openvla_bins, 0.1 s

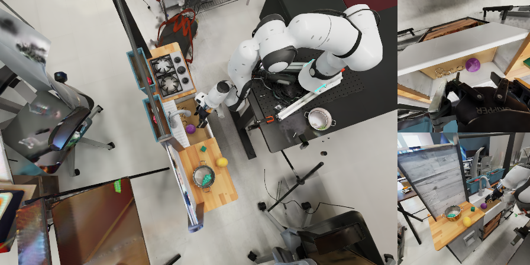R -14 -71 1279, -40 45 80, 18 89 -42, 89. Camera 1244, 0 -20 -98

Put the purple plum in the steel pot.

128 128 128 128 127 127 255
